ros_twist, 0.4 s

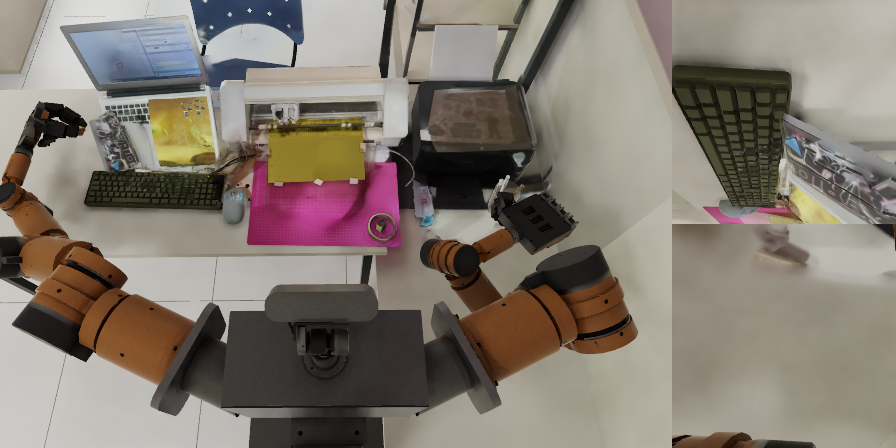R 330 -524 219, 12 7 -99, 12 99 8, 65, tips -95 -71 152, -113 -137 154, -89 -156 152, -37 -91 43, -19 -109 34. L 690 777 198, 11 -83 -54, 73 44 -53, 43, tips -97 76 147, -97 118 151, -75 138 150, -37 91 43, -18 109 35. Camera -223 -21 1391, 43 0 -90, -1 -100 -1

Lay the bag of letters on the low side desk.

right_twist: {linear: {x: 0.000, y: 0.000, z: 0.000}, angular: {x: 0.00, y: 0.00, z: 0.00}}
right_gripper: {position: 0.064}
right_thumb: {thumb_x: 0.000, thumb_y: 0.000, thumb_z: 0.000}
right_index: {index_x: 0.000, index_y: 0.000, index_z: 0.000}
right_middle: {middle_x: 0.000, middle_y: 0.000, middle_z: 0.000}
right_ring: {ring_x: 0.000, ring_y: 0.000, ring_z: 0.000}
right_little: {little_x: 0.000, little_y: 0.000, little_z: 0.000}
left_twist: {linear: {x: 0.018, y: -0.069, z: -0.006}, angular: {x: -0.01, y: 0.00, z: 0.00}}
left_gripper: {position: 0.042}
left_thumb: {thumb_x: 0.000, thumb_y: 0.000, thumb_z: 0.000}
left_index: {index_x: 0.000, index_y: 0.000, index_z: 0.000}
left_middle: {middle_x: 0.000, middle_y: 0.000, middle_z: 0.000}
left_ring: {ring_x: 0.000, ring_y: 0.000, ring_z: 0.000}
left_little: {little_x: 0.000, little_y: 0.000, little_z: 0.000}
